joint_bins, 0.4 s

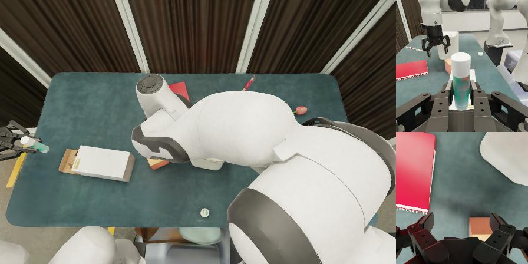R joints 23 23 16 -121 -10 142 64, 450 115 91, 0 0 -100, -89 -45 0, 85. L joints 59 31 -2 -100 -31 67 110, 343 519 221, -5 -94 -33, -100 5 0, 23. Camera 137 -22 863, 39 2 -92, 4 -100 0

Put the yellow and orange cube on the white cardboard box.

142 120 131 116 129 132 143 255 128 128 128 128 128 128 128 1
